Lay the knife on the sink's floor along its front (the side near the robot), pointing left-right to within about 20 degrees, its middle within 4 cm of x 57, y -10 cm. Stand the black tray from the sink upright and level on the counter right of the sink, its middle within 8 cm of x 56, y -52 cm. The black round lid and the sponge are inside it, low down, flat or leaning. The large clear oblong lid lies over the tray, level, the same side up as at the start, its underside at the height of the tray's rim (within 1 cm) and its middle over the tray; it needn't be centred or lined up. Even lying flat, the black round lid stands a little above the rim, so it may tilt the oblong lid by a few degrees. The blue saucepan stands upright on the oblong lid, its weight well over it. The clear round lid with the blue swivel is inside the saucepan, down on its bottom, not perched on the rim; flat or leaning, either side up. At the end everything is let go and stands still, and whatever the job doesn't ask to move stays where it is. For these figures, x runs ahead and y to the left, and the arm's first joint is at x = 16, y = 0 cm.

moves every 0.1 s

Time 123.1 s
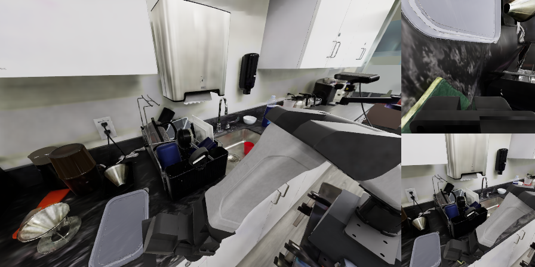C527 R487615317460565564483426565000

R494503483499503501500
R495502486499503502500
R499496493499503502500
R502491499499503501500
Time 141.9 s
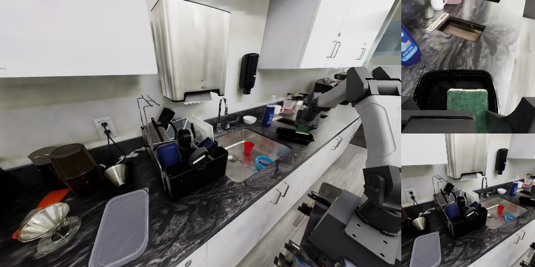C527 R667592437543566562583498445062

R506496500502504500500
R506497499501504500500
R505497499501504500500
R505497499501504501500
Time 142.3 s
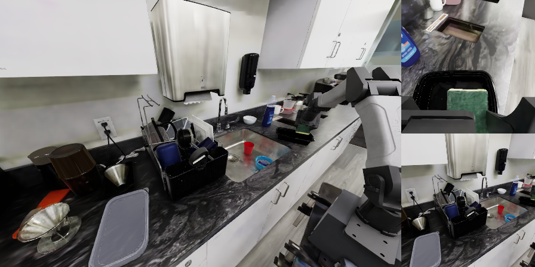C527 R668592437543566561583498444062

R504497499501504501500
R504497500502503500500
R503498500
hold
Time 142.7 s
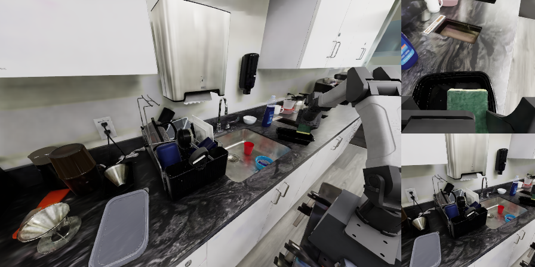C527 R669592437545565561581499442062

hold
hold
hold
hold
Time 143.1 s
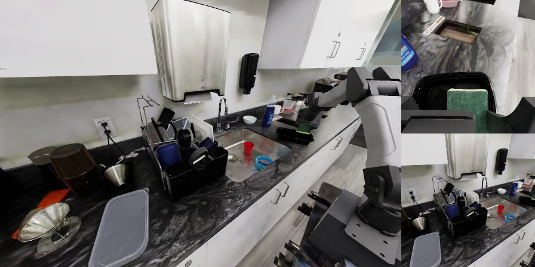C527 R669592438545565561581499441062

R499500498
R499501498
R500502499
R500503499
R503506501498500501500
R504508503
R507512507498501502500
R509512510498502502500
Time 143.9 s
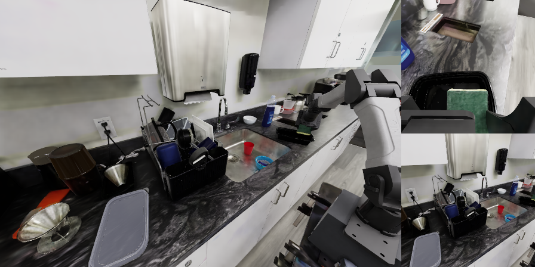C527 R670594438545567559580498440062

R511513513499502502500
R513512514499503502500
R513513514499503502500
R513513513499503502500
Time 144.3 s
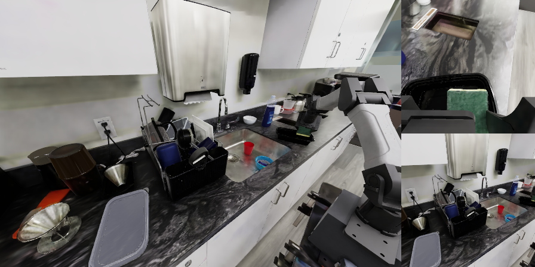C527 R674599441545569556579499438062

R510513512
R508513510
R505514508500501501500
R504515506
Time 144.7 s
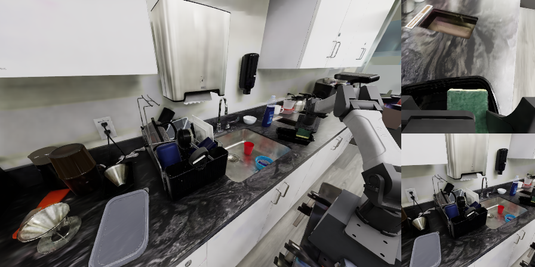C527 R677604444546570555578499437062

R503516504
R502515503
R501512503
R501509504
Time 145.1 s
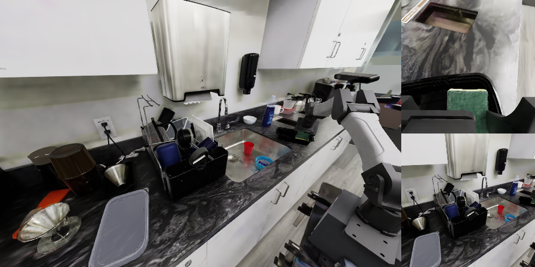C527 R677609444546571554577499437062

R500507504
R500509503
R500512502
R499513501
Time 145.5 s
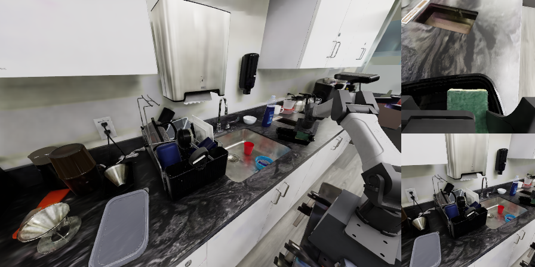C527 R677610444546570555577499437062

R499510501
R499507500
R499506500
R499506500
R499506500499500500512
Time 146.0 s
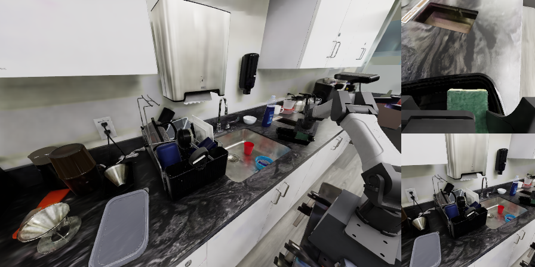C527 R678611444546570555577499436064

R499506500499500500512
R499505501499500500507
R499503501
R500498502
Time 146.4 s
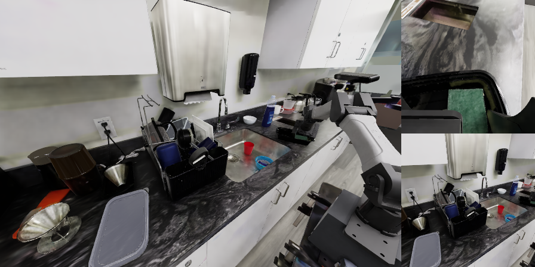C527 R677614444546571554577499436074

R500496502
R500496503
R499497502
hold
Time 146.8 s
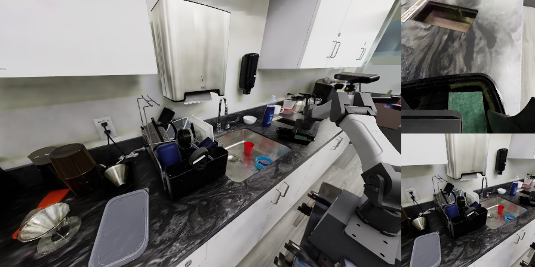C527 R678612445546570554577499436074

R498502499
R498502499
R498502499
R498502499
R498502499
R498502499
R499502499
R499502499
R499502499
R499502499
R499502499
hold
hold
R500502499
R500502499
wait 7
R499497499
R500492500
R500480501
R501466503
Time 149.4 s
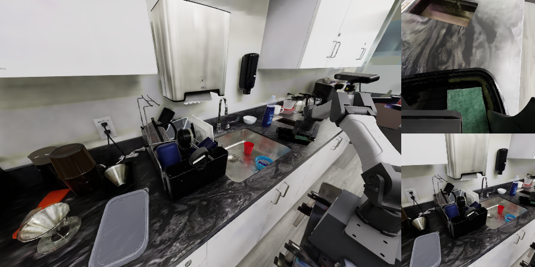C527 R677614442545574551577497436074

R502455508504500499500
R504442514507499497500
R503434517509498496500
R501430517510497496500
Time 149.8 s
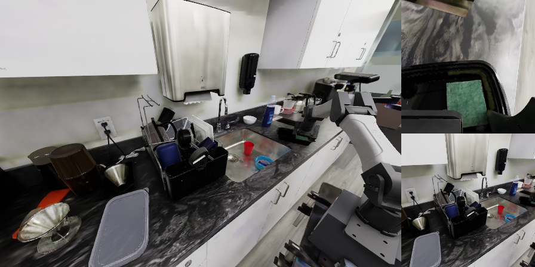C527 R676614439543577546577495437074

R497428514510494495500
R493430509509492495500
R481439500506487496500
R470449493503482496500
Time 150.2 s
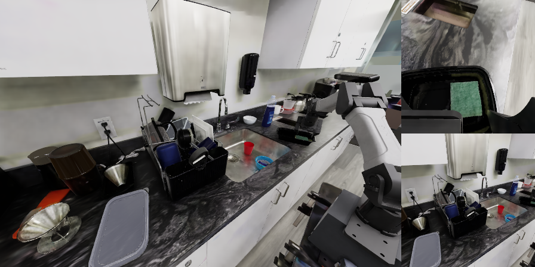C527 R674604437543576550580494440074

R468457494502482496500
R465458494502480496500
R464457493502479496500
R467456492503480496500
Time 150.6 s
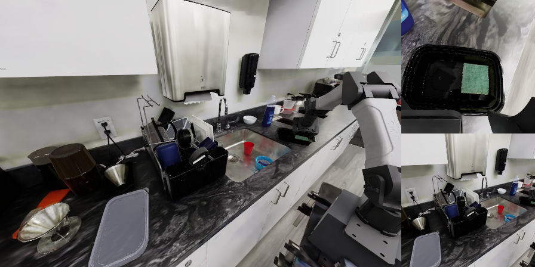C527 R663602429534579551589491455074

R466454493504479496500
R465454492504478495500
R466457492504479496500
R465458492504478496500
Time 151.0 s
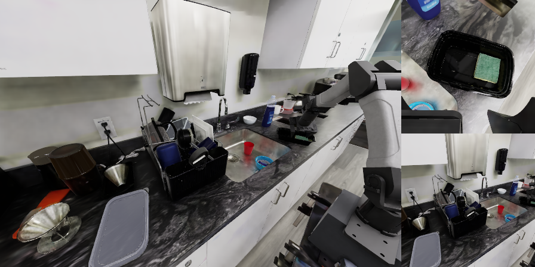C527 R652598422525581553595488472074

R464459490504478496500
R467460491504479496500
R465460491504479496500
R464460490504478496500
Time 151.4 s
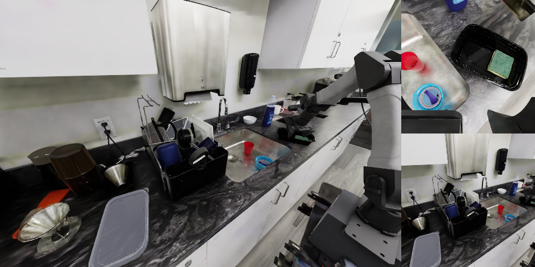C527 R642594415517582554599486491074

R466462489504479496500
R465463488504479496495
R464464486504478496495
R466466486503479497500
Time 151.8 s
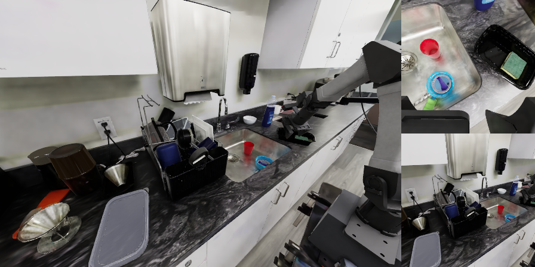C527 R631590408508584554598484510067

R465465486504479497500
R464465485504479497500
R466466486504480497500
R465465487505479497496
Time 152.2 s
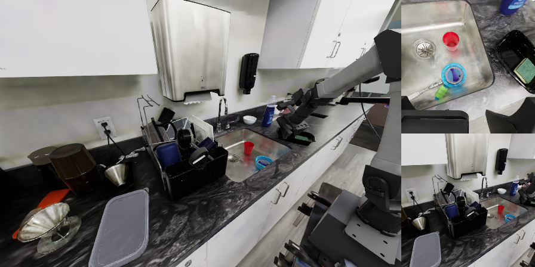C527 R620586401500586551594482529068

R464466485505478497500
R466468484504480498500
R465468485505479498500
R465468484505479498500
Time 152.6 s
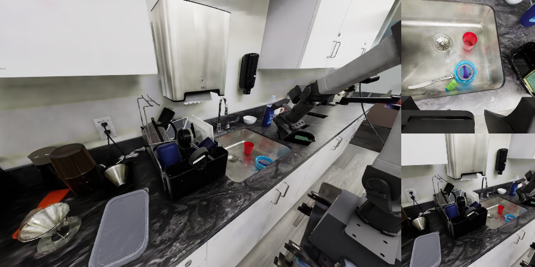C527 R610582394493587548586481547062

R466469484504480498500
R465469484505480498496
R464470483505479499500
R466471482505480499500
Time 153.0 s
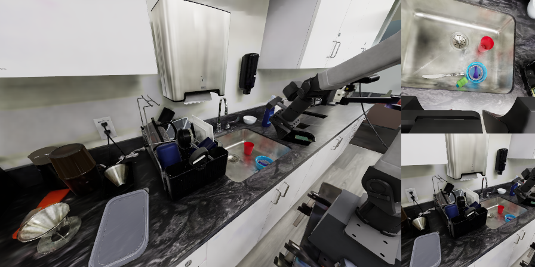C527 R600577386486589544575481563056

R465471482505480499500
R464471481505480499500
R466473482504481500500
R466473481505480500495
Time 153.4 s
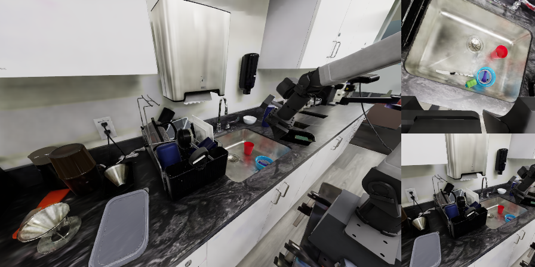C527 R589573379480590539561480577056

R465472481505480500495
R466471482505481501500
R465470482505480501500
R464469483506480502500
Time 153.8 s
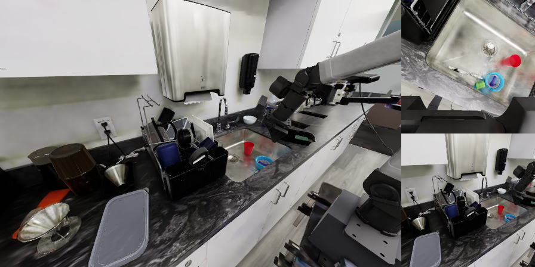C527 R580571370477592530545482588051

R463466487507481503500
R461463489508481504496
R458462490508480504500
R460463490508481505500
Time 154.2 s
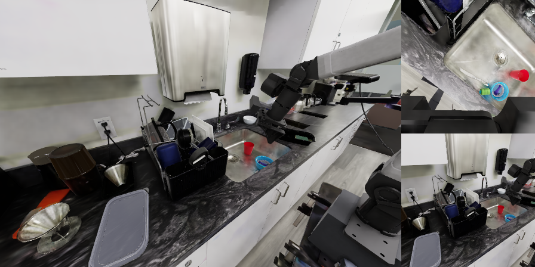C527 R570568363473593524526483595045

R459465491507481505500
R458467489506481505500
R459469490506482505500
R457474490505481504500
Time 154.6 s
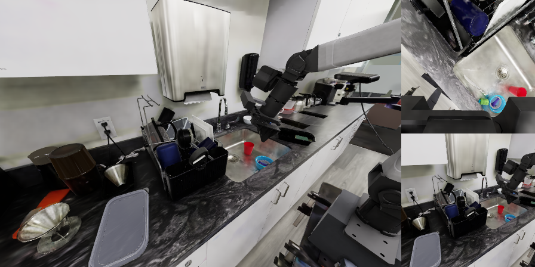C527 R559562357469593521508481598045

R456477490503480503500
R458479491503481503500
R456479492503481504496
R454479491503480505500
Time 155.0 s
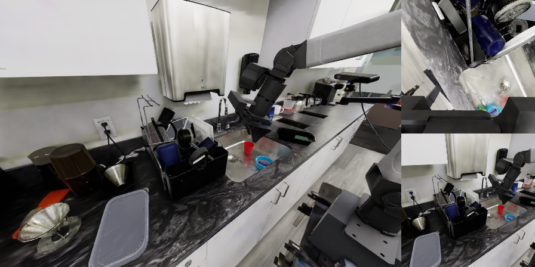C527 R547560353468594514490482598042

R456479492503481505500
R455480492502480505500
R452481493502480505500
R453482494502480505500
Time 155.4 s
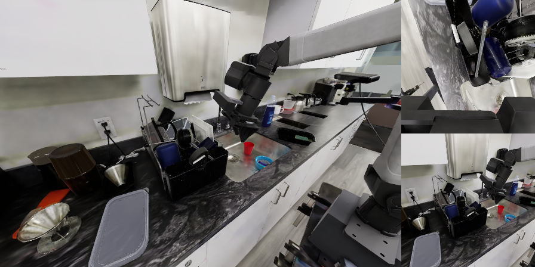C527 R535559350467594507472484595040

R452482492502480505500
R451482492502479505500
R452482494502480506500
R456483494501481506500
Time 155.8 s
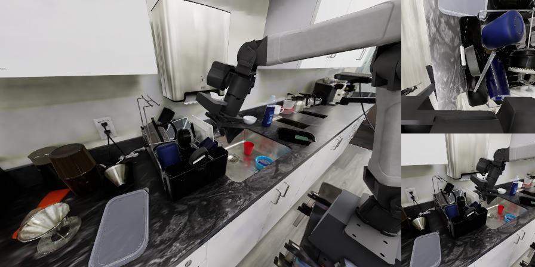C527 R522559348468595499455485588040

R461483494501483506500
R464483495501485506500
R468483494501486506500
R476484496502490506500
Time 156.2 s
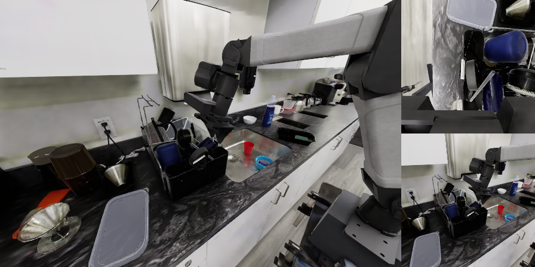C527 R513559347468595494445486582040

R479484497502491506500
R481484497501492506500
R480484497501492506500
R483485496501493506500
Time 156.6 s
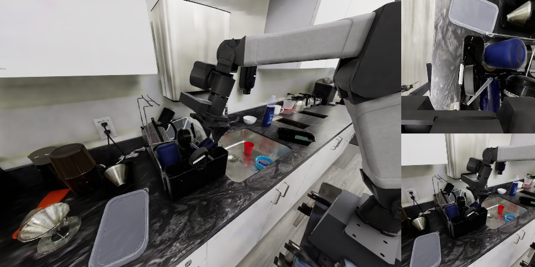C527 R510558347468595493441486579040

R483486496501493506500
R483485496501493506500
R484485496501494505500
R486486496501494505500
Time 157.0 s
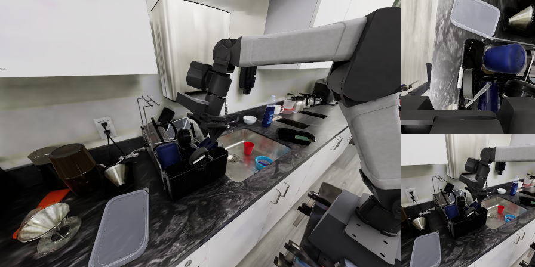C527 R508558346469595491438486577040

R486486496501495506500
R488485497501495506500
R489485497501496506500
R490485497501496506500
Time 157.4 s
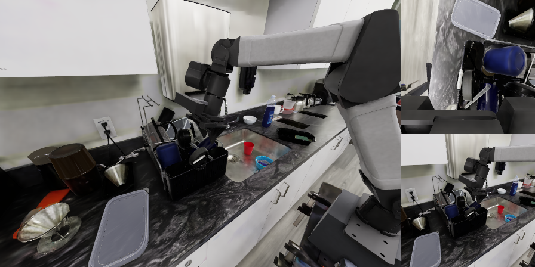C527 R507558346469594491437486576040

R490486497501497505500
R491486497501497505500
R491486498501497505500
R493488498501497505500
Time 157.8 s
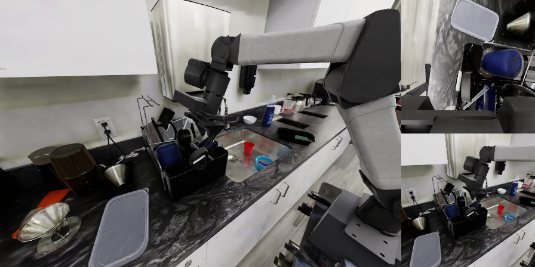C527 R506556345467594491436485575040

R496491499501498503500
R498494499
R498494500
R500496500
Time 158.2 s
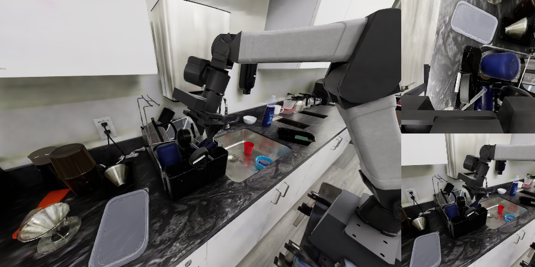C527 R505555345465593490435483574040

R501497500
R501497500
R501497500
R501498500
R501498500
R501498500
R501498500
R501498500
R501498500
R501498500
R501498500
R501498500
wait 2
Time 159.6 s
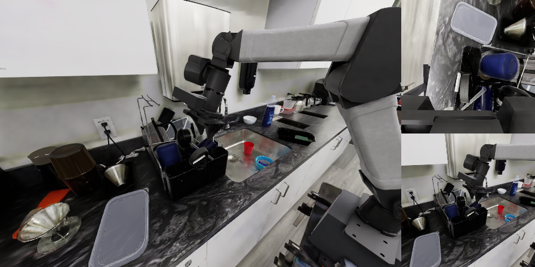C527 R505555345465593491435483574040

hold
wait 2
R500503500
R499505499
R497511497
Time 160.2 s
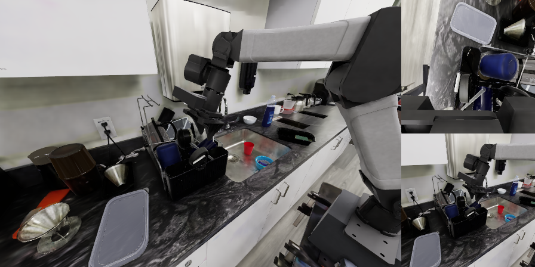C527 R504555345464593491435482574040

R496517495
R496522494
R496524494
R498517496
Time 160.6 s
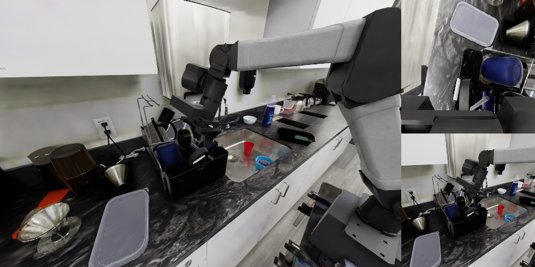C527 R502560343464593491434481573040

R499515498
R498516499
R499515499
R500516499499502498500
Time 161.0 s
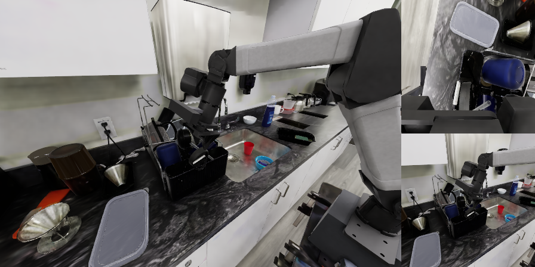C527 R501563343463592491434481573040

R499516500499502498500
R500518499499502497500
R500516499499502497500
R499518499499502497500
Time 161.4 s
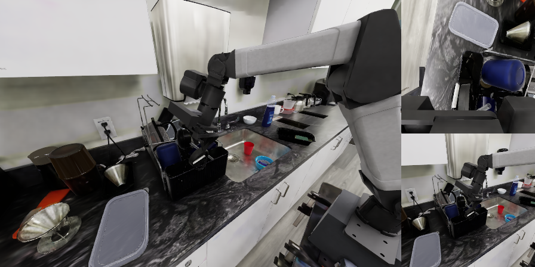C527 R500564343462592491435480573040

R499520499499502497500
R500520499499502496500
R502519499499502495500
R502519499499501496500
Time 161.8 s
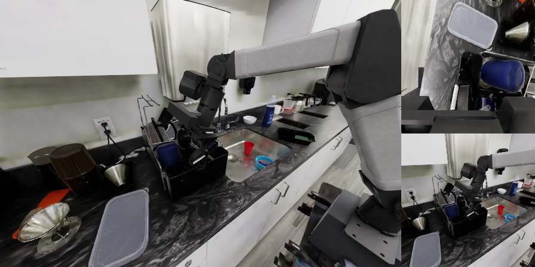C527 R499564343461592491435479573040

R502519499498501496500
R502519499498501496500
R502519499498501496500
R502519499498501496500
R502519499498501496460
R502519499498501496460
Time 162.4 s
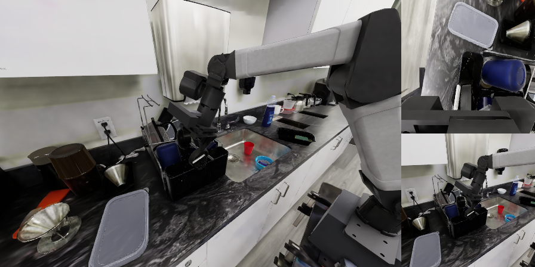C527 R500564342462592491436480574016

R500519501499500496474
R500518501499500496495
R500518501499500497500
R500519501499500496500
R500519501499500496500
R500519501499500496500
R500518500499500496500
R500518500499500496500
R501518500499500496500
R501518500499499496500
R501518500499499496500
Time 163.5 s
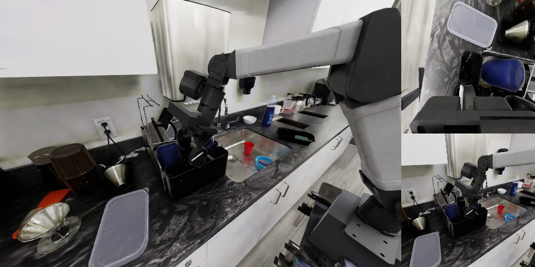C527 R499564343461592492436480574000

R501518500499500496500
R501518500498500496500
R501516500498500496500
R501514500499500496500
R501510500499500496500
R501507501499499496500
R501503502499499497500
R501500502499500497500
R501497502
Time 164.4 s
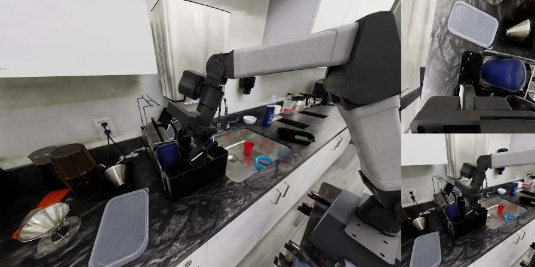C527 R499564343463593491436481574000

R501493503
R502489503500500499514
R502484504500500500508
R503477505501500502533
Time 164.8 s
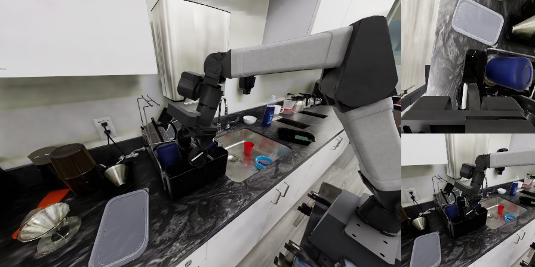C527 R501564342468594489435486575015

R503470507502500504522
R503469506502499504530
R503469506502499505512
R500472507502500506508
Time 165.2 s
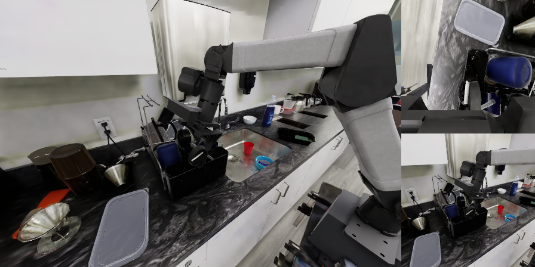C527 R503561341469594489434487574049

R500476506502500505500
R500476507502500505500
R499476507502500506500
R499478507502500506500
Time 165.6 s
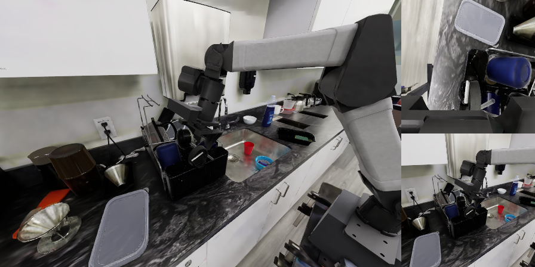C527 R503561341469594489434487574048

R499478507502500505500
R500479506502500505500
R499483504501500505500
R501490501
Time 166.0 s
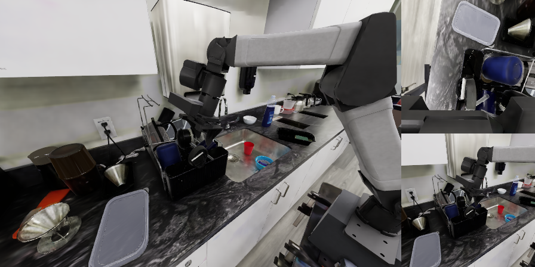C527 R503557343466594490434484574048

R500492499
R500494499
R500497499
hold
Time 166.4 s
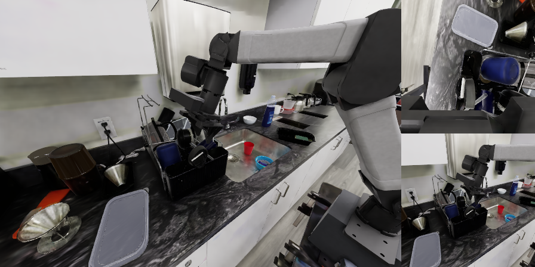C527 R503555343465593490434483573048

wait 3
R500502501500501499500
R500502501
R499504502499501498500
R499505503498501497500
R498508505497502496500
